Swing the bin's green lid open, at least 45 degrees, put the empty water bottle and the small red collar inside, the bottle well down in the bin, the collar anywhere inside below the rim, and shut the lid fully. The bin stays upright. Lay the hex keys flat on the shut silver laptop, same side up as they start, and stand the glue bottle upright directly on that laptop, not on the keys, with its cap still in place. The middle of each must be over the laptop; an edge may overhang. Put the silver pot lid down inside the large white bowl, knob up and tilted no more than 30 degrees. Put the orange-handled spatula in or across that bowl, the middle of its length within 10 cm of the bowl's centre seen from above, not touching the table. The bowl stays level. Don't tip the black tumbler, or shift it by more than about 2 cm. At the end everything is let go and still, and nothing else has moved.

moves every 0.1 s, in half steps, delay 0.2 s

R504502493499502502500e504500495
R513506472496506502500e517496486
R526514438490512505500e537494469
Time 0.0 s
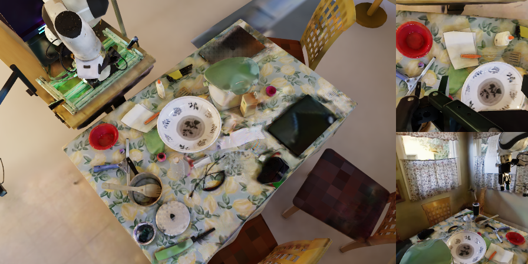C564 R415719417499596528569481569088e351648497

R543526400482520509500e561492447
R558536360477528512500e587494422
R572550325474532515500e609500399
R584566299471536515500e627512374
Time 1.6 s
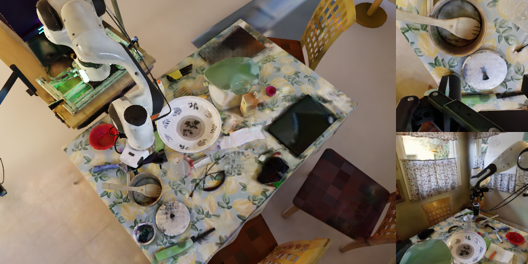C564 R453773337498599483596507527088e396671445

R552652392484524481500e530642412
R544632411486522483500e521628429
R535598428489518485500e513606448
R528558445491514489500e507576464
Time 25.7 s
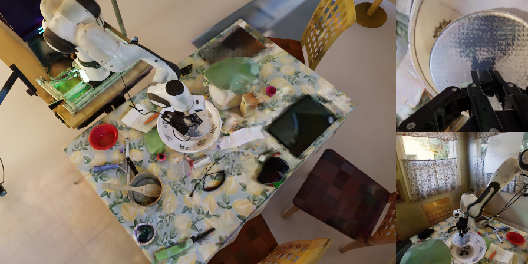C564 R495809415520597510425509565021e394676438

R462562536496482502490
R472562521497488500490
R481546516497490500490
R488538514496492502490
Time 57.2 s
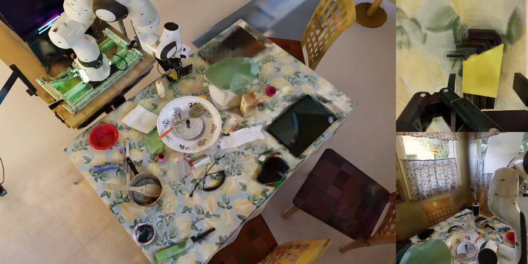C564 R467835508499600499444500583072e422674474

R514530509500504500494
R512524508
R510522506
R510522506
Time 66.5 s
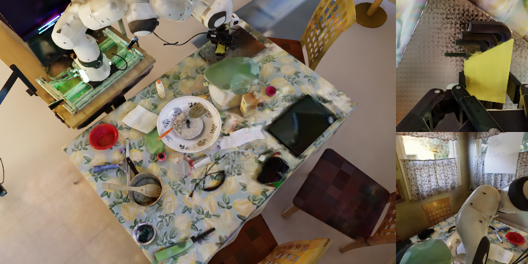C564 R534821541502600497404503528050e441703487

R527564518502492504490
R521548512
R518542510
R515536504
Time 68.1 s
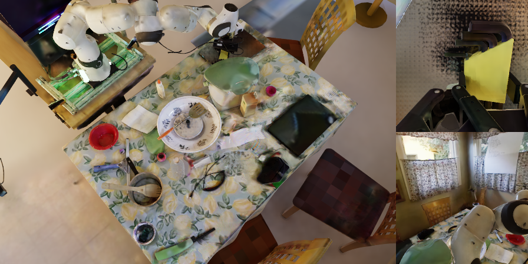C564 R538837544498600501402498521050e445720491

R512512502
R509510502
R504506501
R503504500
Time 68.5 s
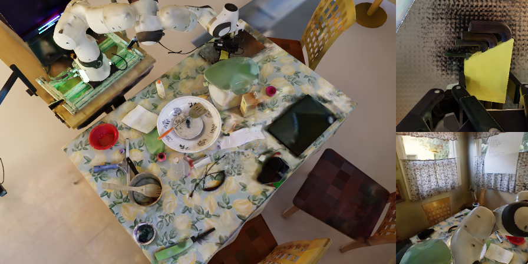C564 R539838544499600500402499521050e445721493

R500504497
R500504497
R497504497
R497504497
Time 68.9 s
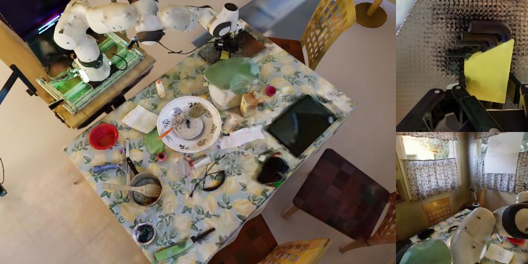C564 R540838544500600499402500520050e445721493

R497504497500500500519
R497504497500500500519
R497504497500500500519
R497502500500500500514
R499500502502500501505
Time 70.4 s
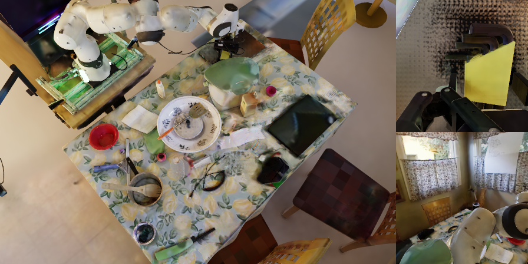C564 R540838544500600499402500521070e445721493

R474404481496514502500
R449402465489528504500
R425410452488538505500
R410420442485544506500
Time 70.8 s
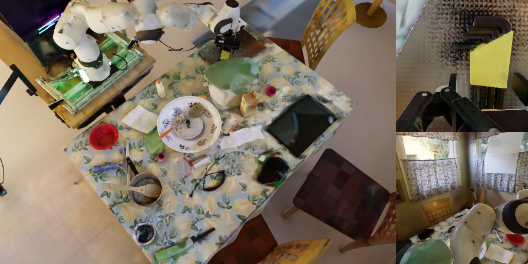C564 R542830545502600501403502525070e444717492

R400428436484548507500
R396434428482550506500
R394436424482552506500
R395438419482554506494
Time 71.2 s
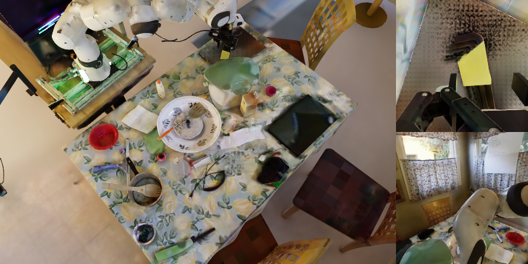C564 R536819540501600497411502546070e441704487

R396440415483554504494
R399444412485552506493
R400446410485552506500
R402450409486552504500
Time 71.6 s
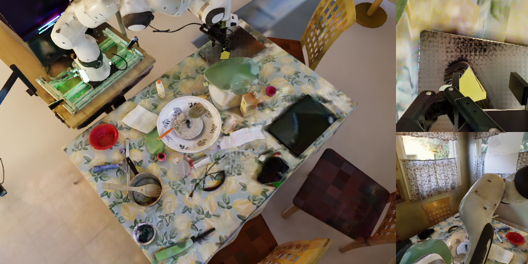C564 R526811532498600493426503567064e436691484

R402452409488552505500
R404454409489550504500
R404456409489550504500
R407458408489548504494
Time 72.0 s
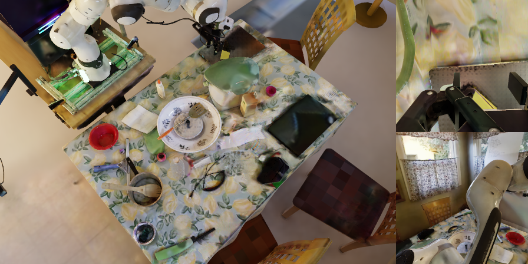C564 R517805522493599491445504584062e429681480

R409460410492548504494
R407464411492548504495
R407466411493550502500
R405470414493550502500
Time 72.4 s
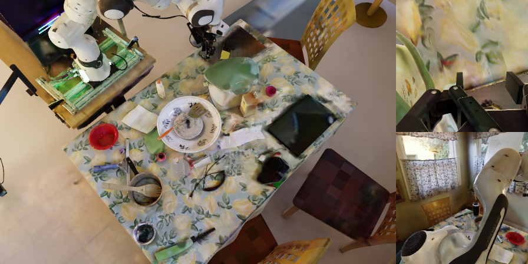C564 R508800511488599491466505594055e421673478

R402472417493552502500
R398476419496552502500
R396480422496552502500
R391484424496554502500
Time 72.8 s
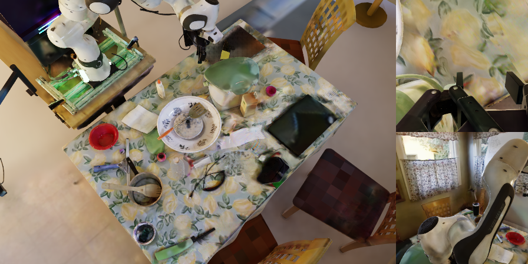C564 R499796501485599494490505599055e413666476

R389488427496554502500
R385492432497554500500
R385496434497554500500
R381498436496554499500
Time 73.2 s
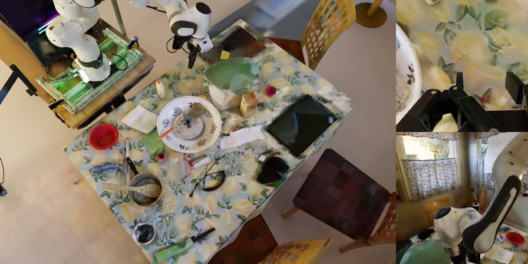C564 R488795492483598500515503599055e404659476

R381500439494554500500
R379502442494556500500
R379504445497556500500
R384506449497552500500
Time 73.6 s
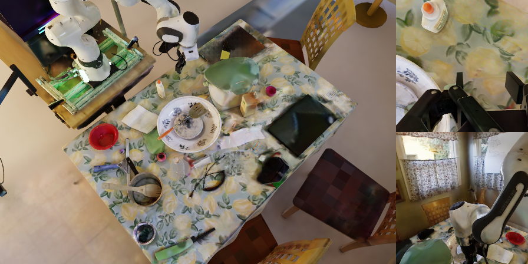C564 R478795485483598506537501593055e396655479

R394506452496546502500
R406506460494538500500
R428502471494528500500
R436502477494524500500
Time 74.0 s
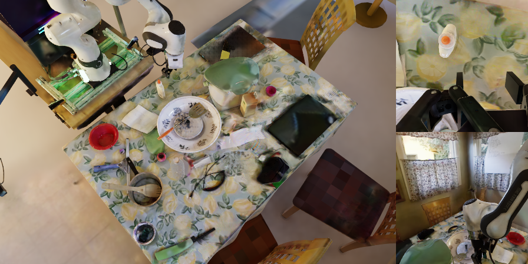C564 R464797479485598512560499580055e388651483

R442502479496522502500
R444502479496522502500
R447502479496520502500
R450502479496518502500
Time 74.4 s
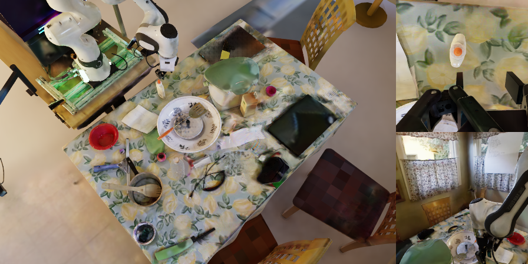C564 R459798477487598513567499574055e385650486

R450502481497518500500
R452502483497516500500
R452502483496516502500
R457500482496512502500
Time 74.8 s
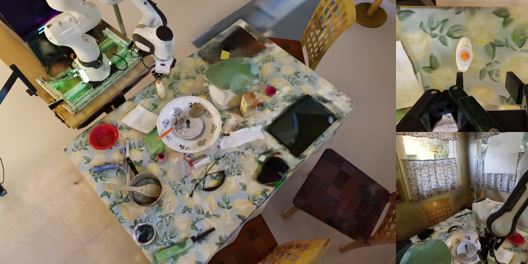C564 R455798475488598515573498568055e384649487

R463500485496510502500
R468498486496508502500
R469500490496506502500
R469500490496506502500
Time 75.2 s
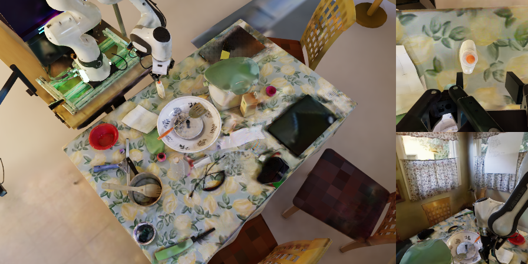C564 R453799475489598515575498566055e383649488

R469500490496506502500
R474498491497506500500
R482498493
R493498496
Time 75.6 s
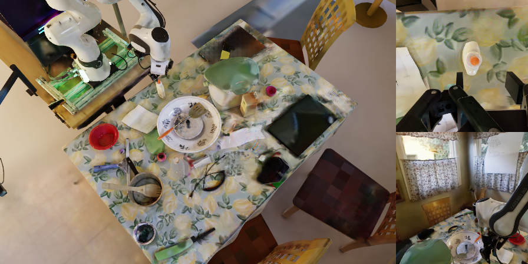C564 R451799474488598515576499565055e382649489

hold
hold
R503502503
R503502503
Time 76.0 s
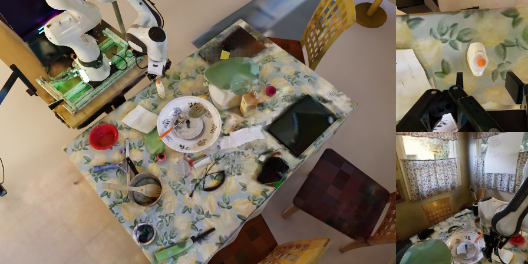C564 R449798473489598514577500564055e380648491

R503502503
R503502503
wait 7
R504500501
R504500501
R504498501
hold
hold
hold
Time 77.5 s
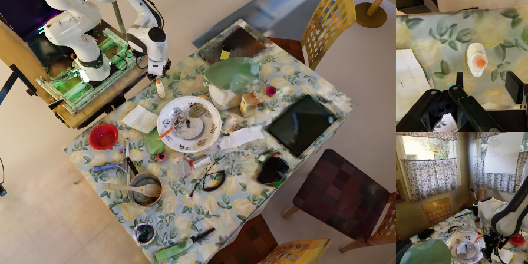C564 R449798473489598514577500564055e380648490

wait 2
R496524502
R493546505
R491570508
R485584508
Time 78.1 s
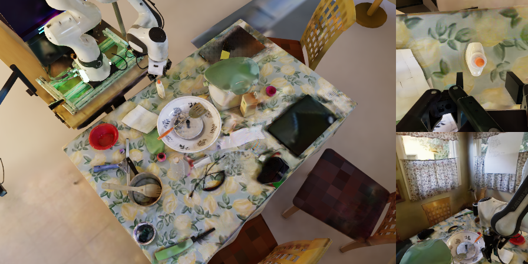C564 R450799473489598514577499564055e381649489

R481592507499504504500
R479592506499506504500
R482584506
R485574508
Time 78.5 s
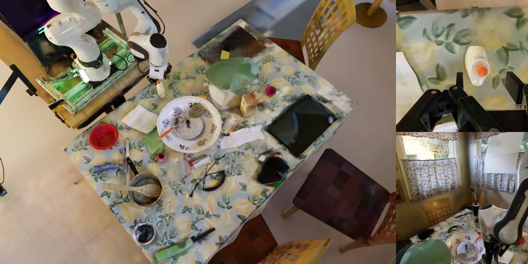C564 R449808475489598515576499565055e388651482

R491562511
R494550510
R499532507497502500495
R503518503497502500495
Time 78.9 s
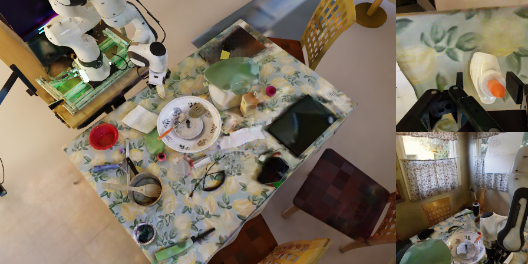C564 R446820476488598516577499563055e397657471

R504508498496502499495
R503502497
hold
hold
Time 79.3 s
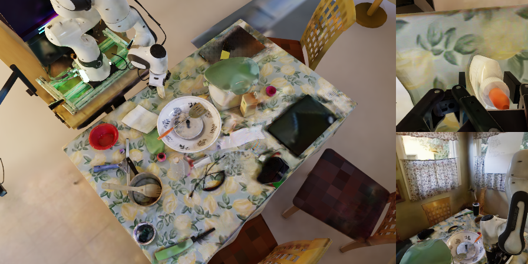C564 R447823477488598516578499563050e400659469

hold
hold
hold
hold
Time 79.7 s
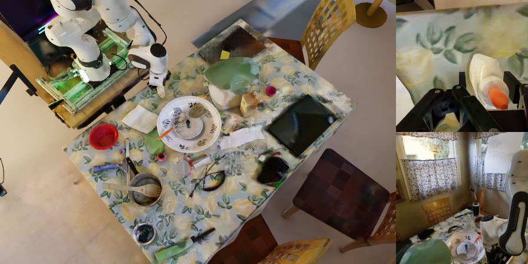C564 R447823476489598515578500563050e400659469

R496500499500500500493
R497498500500498500493
R497498500500498500495
hold
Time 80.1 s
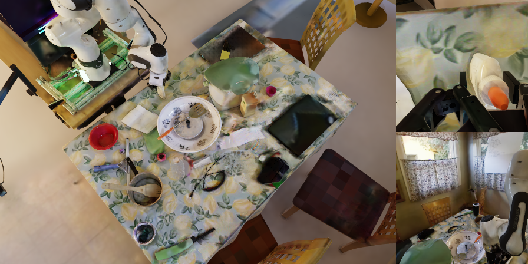C564 R447824476489598514578500562045e400659470

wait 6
R498498499500500500494
R498498499500500500494
hold
hold
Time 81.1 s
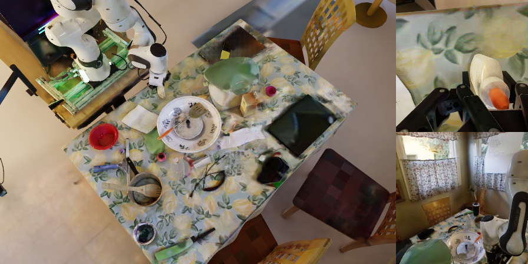C564 R447824476489598514578500563042e400659470

hold
hold
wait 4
R500500500500500500463
R500500500500500500463
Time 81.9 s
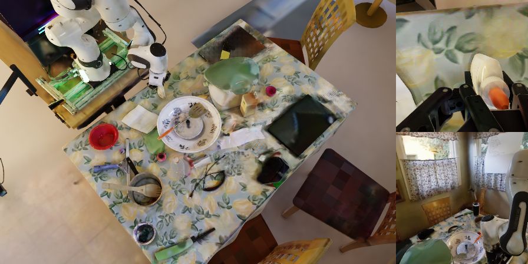C564 R446823476489598514578500563037e400659470

R500500500500500500465
R500500500500500500471
R500500500500500500471
R500500500500500500471
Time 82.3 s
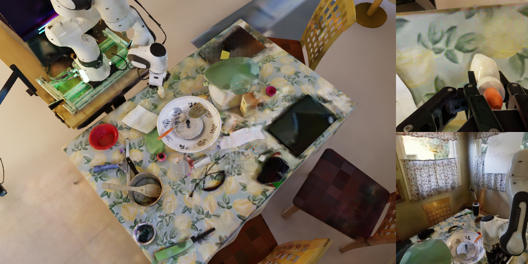C564 R446823476489598514578500563029e400659470

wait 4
R500486500
R502470501
R505448504
R506428505
R509416508
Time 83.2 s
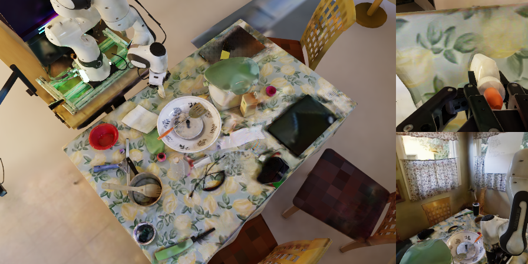C564 R447822477489598515578499563028e398658471

R511412512
R506434508
R502458504
R496480499
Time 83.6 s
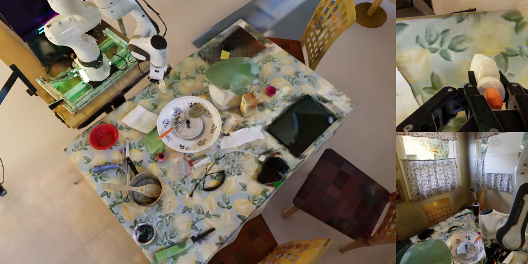C564 R449812479489598515578499563028e391653478

R496492499
hold
hold
R503496503
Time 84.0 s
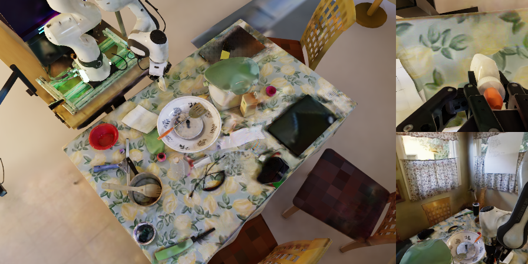C564 R449808479489599513577500563028e388651483

R504496501
R507496501
R506496500
R506498500
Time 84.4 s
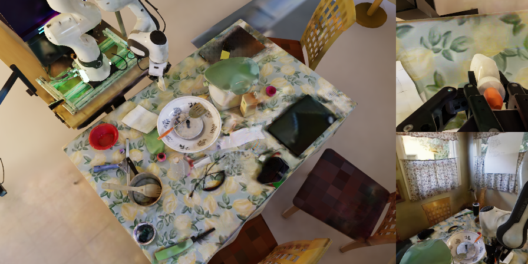C564 R448808479489598514578500563028e387651483

R506500500
hold
hold
hold
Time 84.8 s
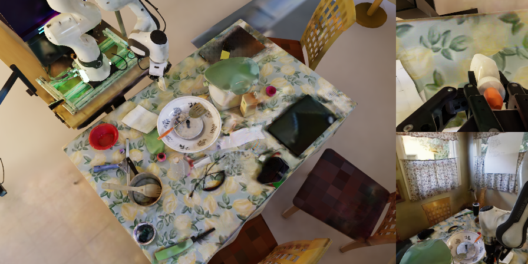C564 R449808479489598514578500563028e387651483

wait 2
R517500520
R536498538
R554498556
R565498568
R569500574
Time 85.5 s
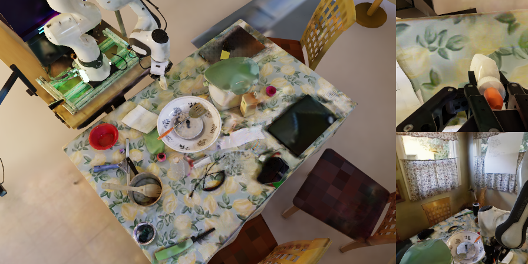C564 R451807480489598514577500563028e388651483

R569502574499502504490
R567504572
R568504571
R568504571
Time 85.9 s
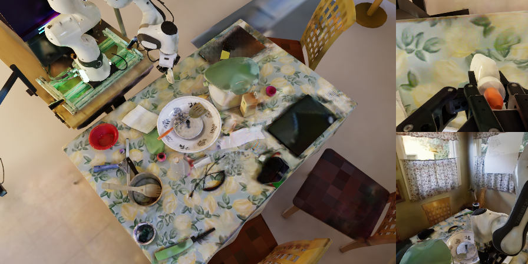C564 R460806489489598514577500564028e391652483

R570506569
R568506568
R568508568
R568508568497502503490
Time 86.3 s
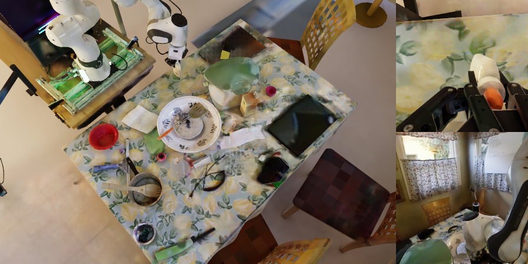C564 R471804501489598514577500564028e398655481

R568510568
R568510568
R570512569
R569512567
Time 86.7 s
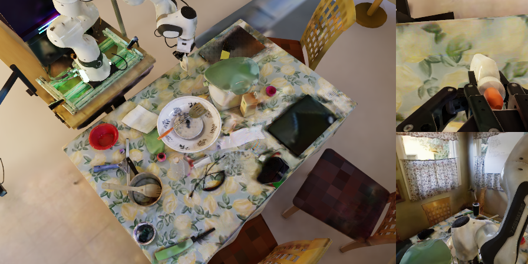C564 R480803510488598514577500564028e404658481

R571512568
R571514568
R570514569
R571516571
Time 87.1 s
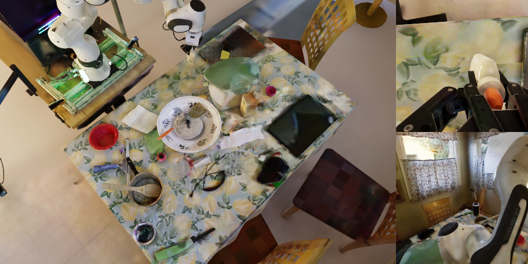C564 R489802519488598514577500564028e410662481

R571518571
R573520569
R573522569
R573526569
